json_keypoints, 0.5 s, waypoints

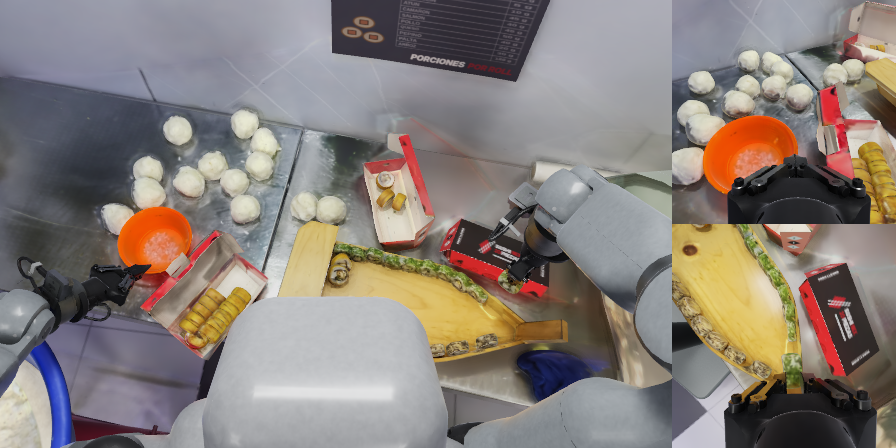R 341 -361 257, 0 0 -100, 70 -71 0, 18. L 409 345 146, 61 -46 -64, -60 -80 0, 0. Camera -22 -46 1253, 43 1 -90, 0 -100 -1
{"right": {"points": [341.0, -361.4, 377.2, 327.8, -347.7, 257.3, 354.1, -374.4, 257.2]}, "left": {"points": [335.4, 400.4, 223.1, 402.7, 337.1, 145.8, 414.7, 353.1, 145.8]}}

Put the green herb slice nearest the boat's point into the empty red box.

{"right": {"points": [409.3, -301.2, 365.6, 389.6, -314.3, 246.5, 424.6, -323.4, 247.3]}, "left": {"points": [335.4, 400.3, 223.3, 402.7, 337.0, 146.0, 414.7, 353.0, 145.9]}}
